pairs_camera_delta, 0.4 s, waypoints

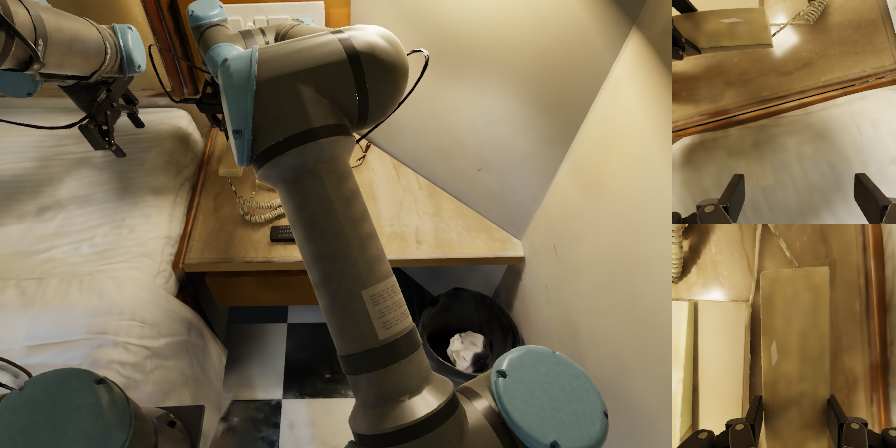R -241 -218 1057, 2 63 78, -99 -6 8, 53. L -445 -180 922, 23 58 78, -18 81 -55, 87. Camera 762, -2 -64 -76

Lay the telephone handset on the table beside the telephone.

R: position x=-25 y=+32 z=+34 rotation rx=-1.4 ry=-0.9 rz=-0.5 grip=-40 | L: position x=+0 y=+0 z=+0 grip=+1
